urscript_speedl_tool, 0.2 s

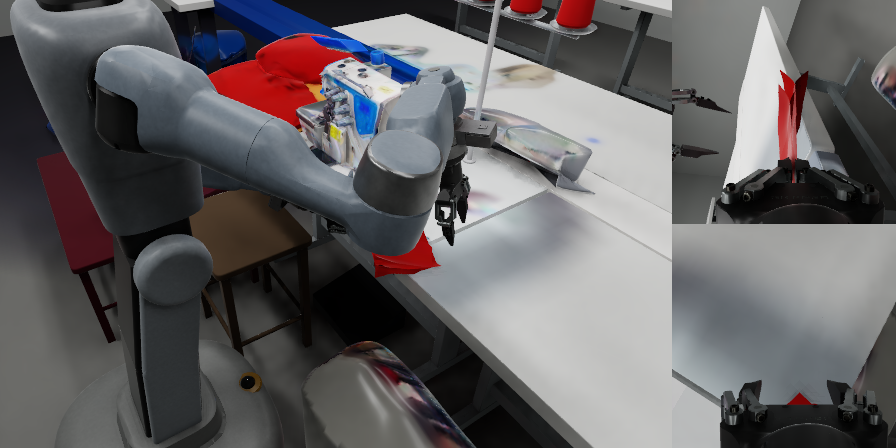R 245 635 793, 25 97 -2, -47 11 -87, 71. L 93 709 860, 84 27 -48, -34 94 -5, 4. Camera 751, 0 61 79, 100 0 0

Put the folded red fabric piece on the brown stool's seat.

speedl(in_tool([0.135, 0.058, -0.048, 0.15, 0.11, -0.18]), a=5) # right
rq_move(47) # right
speedl(in_tool([0.008, -0.051, -0.013, -0.32, 0.02, -0.26]), a=5) # left
rq_move(255) # left
